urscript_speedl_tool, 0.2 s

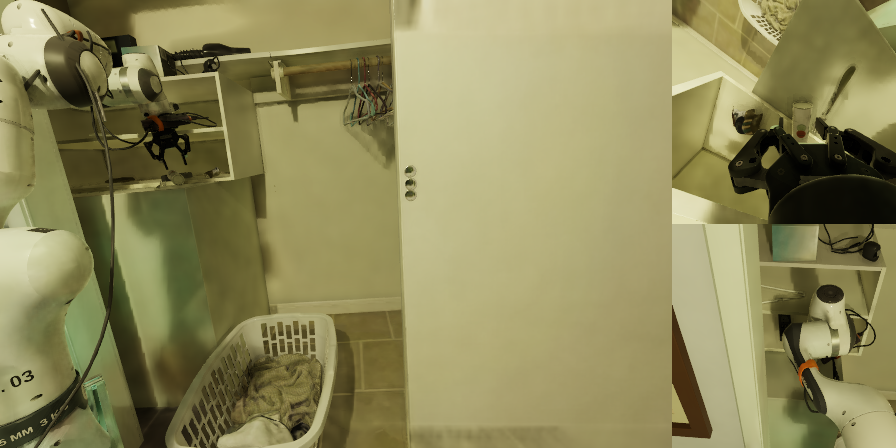R -578 -17 1073, -4 95 32, -82 16 -55, 59. Camera 867, -2 23 97, 100 9 0

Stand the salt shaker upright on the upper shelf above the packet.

speedl(in_tool([-0.010, 0.001, 0.003, 0.02, 0.10, -0.01]), a=5)
rq_move(74)
